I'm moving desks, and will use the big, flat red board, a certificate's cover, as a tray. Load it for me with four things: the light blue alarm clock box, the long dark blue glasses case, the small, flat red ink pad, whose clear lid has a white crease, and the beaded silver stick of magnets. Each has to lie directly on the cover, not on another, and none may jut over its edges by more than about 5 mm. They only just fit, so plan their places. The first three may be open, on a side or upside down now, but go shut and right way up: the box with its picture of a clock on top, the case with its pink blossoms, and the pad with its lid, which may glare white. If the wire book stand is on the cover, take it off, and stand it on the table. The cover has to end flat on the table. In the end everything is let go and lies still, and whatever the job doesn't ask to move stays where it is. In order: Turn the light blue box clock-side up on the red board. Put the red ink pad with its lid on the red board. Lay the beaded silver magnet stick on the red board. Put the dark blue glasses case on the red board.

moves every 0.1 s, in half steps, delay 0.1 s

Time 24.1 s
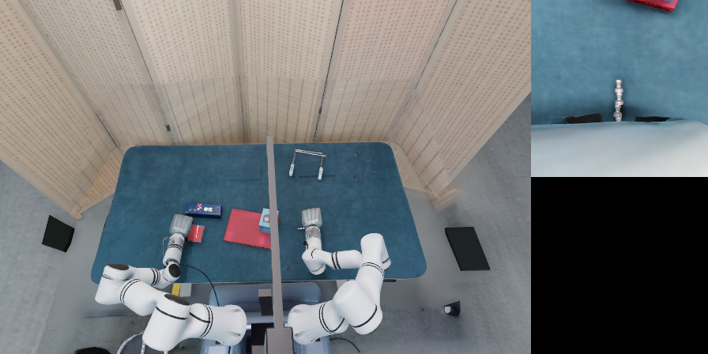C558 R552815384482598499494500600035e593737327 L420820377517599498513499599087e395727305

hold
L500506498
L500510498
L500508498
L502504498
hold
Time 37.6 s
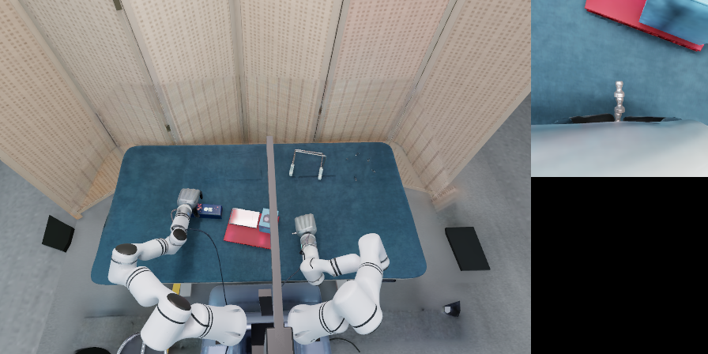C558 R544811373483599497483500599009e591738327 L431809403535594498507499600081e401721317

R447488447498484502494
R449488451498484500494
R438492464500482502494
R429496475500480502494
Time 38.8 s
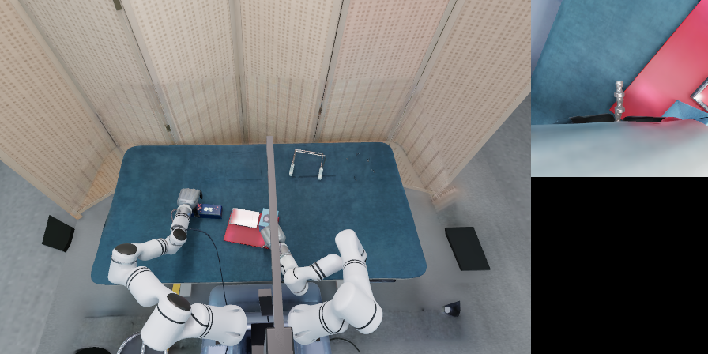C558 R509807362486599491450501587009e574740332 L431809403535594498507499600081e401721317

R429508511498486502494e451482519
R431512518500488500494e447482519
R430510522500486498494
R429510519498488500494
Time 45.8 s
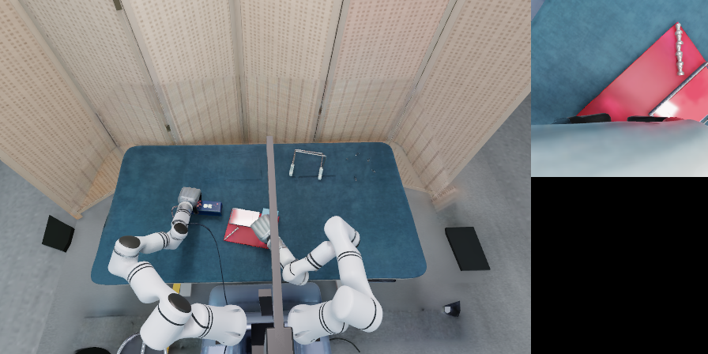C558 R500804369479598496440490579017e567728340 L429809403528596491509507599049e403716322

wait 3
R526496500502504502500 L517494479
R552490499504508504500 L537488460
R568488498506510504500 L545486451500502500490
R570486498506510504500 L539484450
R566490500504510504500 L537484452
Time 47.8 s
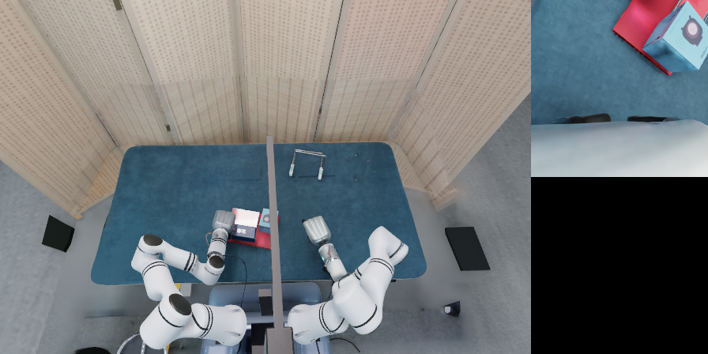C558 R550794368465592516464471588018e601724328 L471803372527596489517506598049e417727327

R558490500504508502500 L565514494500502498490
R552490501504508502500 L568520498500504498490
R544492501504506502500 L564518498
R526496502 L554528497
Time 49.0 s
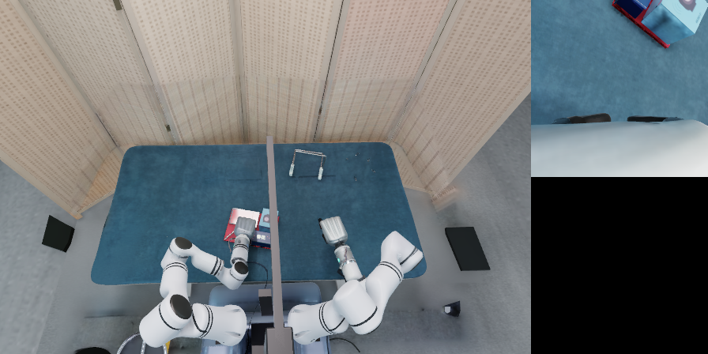C558 R564792368464591522470467589018e608720323 L489815371527596489520506598049e435737329

L500500502500502500529
L502500500500500500520
L502502498500500500506
hold
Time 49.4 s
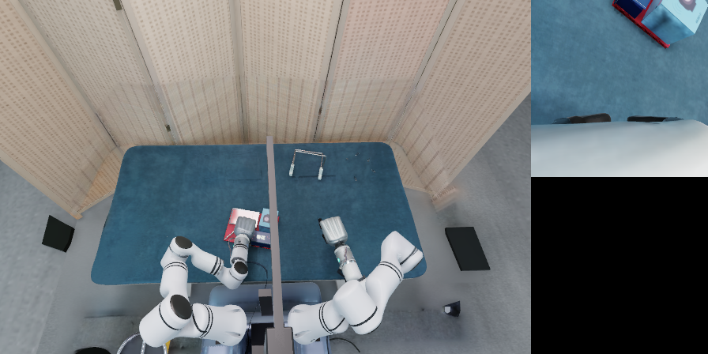C558 R564792368464591522470467589018e608720323 L489815371527596489520506598067e435737329

hold
hold
L500482500
L498462500
L486442501
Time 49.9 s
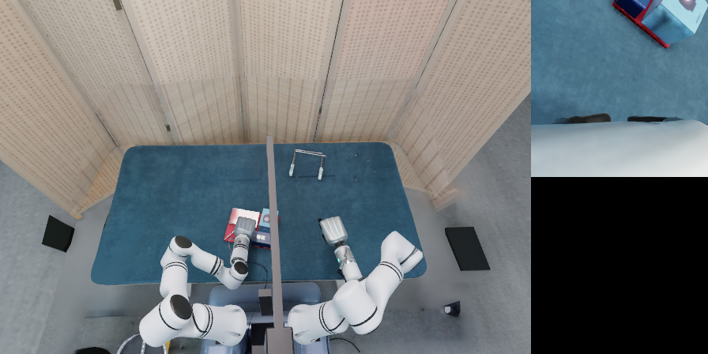C558 R564792368464591522470467589018e608720323 L489813370527596488520506598067e435736329

L474436498
L480458501
L474462498
L464452492
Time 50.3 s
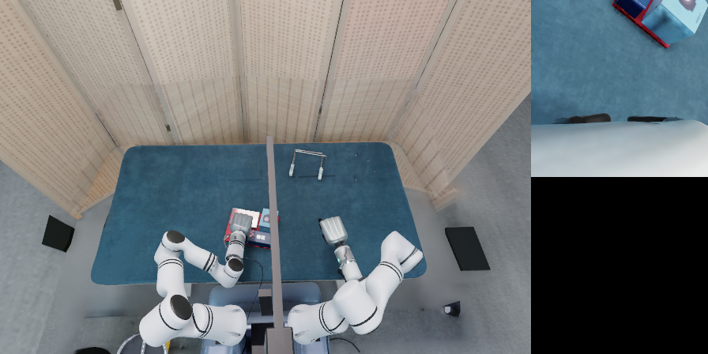C558 R564792368464591522470467589018e608720323 L485802369527596488521506598067e429729332

L460456497
L464460498
L466460494
L468464496
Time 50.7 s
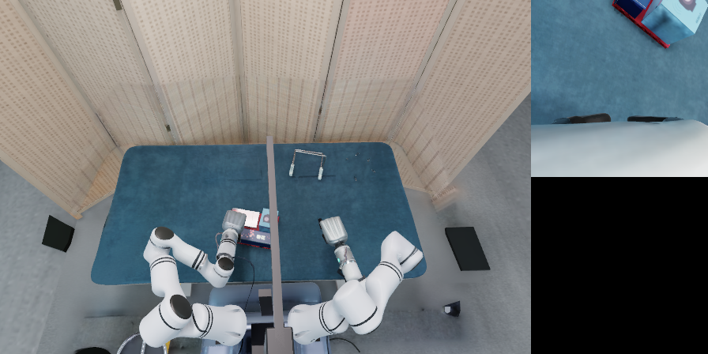C558 R564792368464591522470467589018e608720323 L479794368527596488521506598067e423724332

L474472496
L484484499
L486488499
L486486497
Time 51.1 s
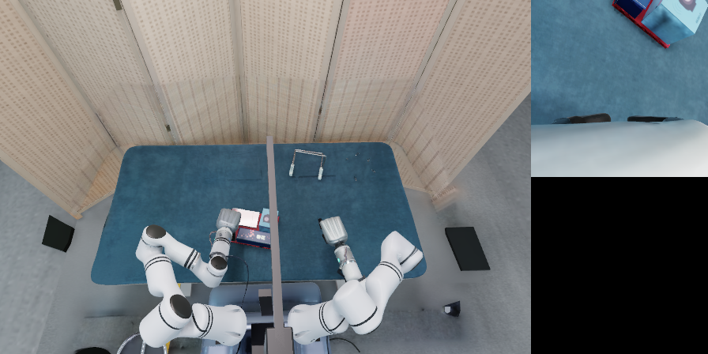C558 R564792368464591522470467589018e608720323 L475789367527596489520506598067e419720332

L486486499
L488488499
L490490499
L490490499
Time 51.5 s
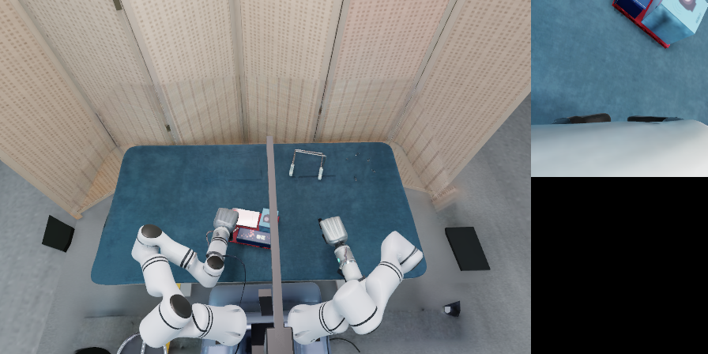C558 R564792368464591522470467589018e608720323 L473787367527596489520506598067e417718331

L490488497
L492490497
L494494500
L496498502
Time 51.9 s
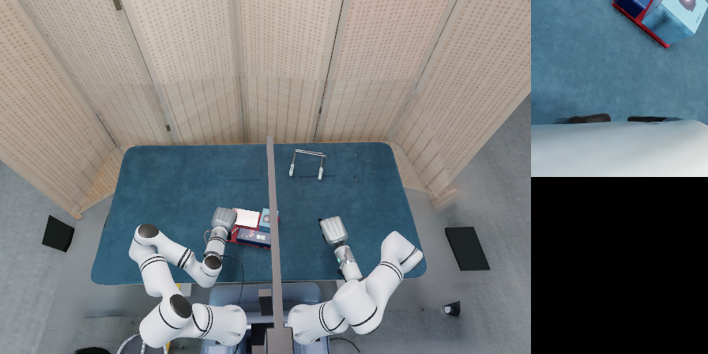C558 R564792368464591522470467589018e608720323 L471785366527596489520506598067e415716331

hold
hold
hold
R500500500500500500540
R500500500500500500540
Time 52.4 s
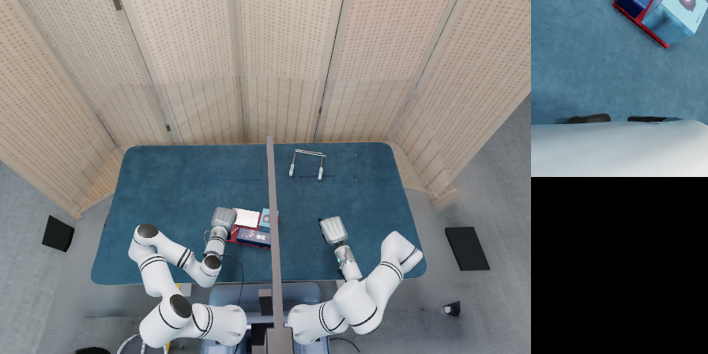C558 R564792368464591522470467589028e608720323 L471785367527596489520506598067e415716331

R500500500500500500531
R500500500500500500516
R500500500500500500508
hold
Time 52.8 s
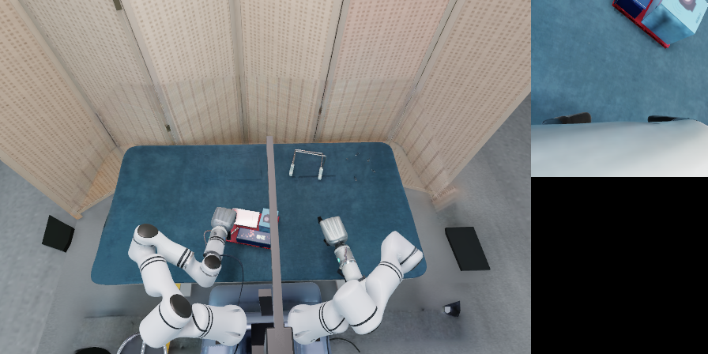C558 R564792368464591522470467589064e608720323 L471785367527596489520506598068e415716331

hold
hold
hold
hold
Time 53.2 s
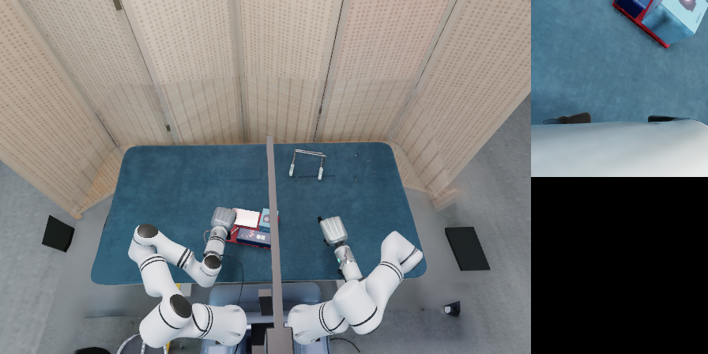C558 R564792368464591522470467589064e608720323 L471785367527596489520506598068e415716331

hold
hold
hold
hold
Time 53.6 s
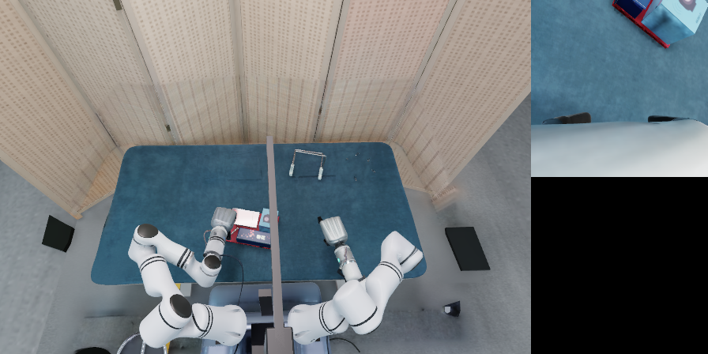C558 R564792368464591522470467589064e608720323 L471785367527596489520506598068e415716331

hold
hold
hold
hold
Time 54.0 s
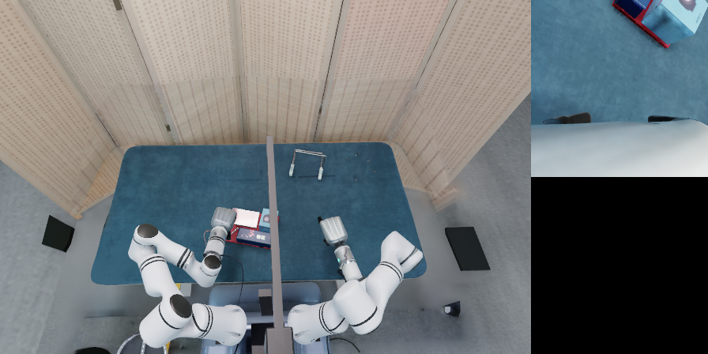C558 R564792368464591522470467589064e608720323 L471785367527596489520506598068e415716331

done
